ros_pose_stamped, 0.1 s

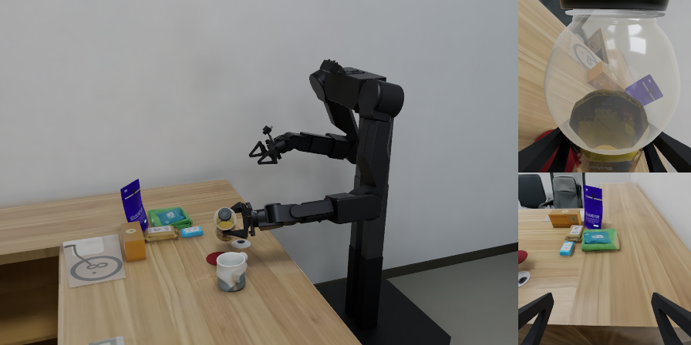R 309 -221 217, 93 3 -36, 2 -100 -1, 99. L 563 207 154, 92 -35 -17, -10 -63 77, 66. Camera 970 1697 895, -31 -89 -34, -94 33 0
right_pose: {position: {x: 0.3091, y: -0.2214, z: 0.2165}, orientation: {x: -0.826, y: -0.006, z: -0.563, w: 0.012}}
right_gripper: {position: 0.0992}
left_pose: {position: {x: 0.5628, y: 0.2069, z: 0.1541}, orientation: {x: 0.740, y: 0.199, z: 0.519, w: 0.379}}
left_gripper: {position: 0.0661}

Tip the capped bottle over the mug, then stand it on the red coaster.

left_pose: {position: {x: 0.5661, y: 0.1940, z: 0.1629}, orientation: {x: 0.765, y: 0.110, z: 0.569, w: 0.281}}
left_gripper: {position: 0.0250}
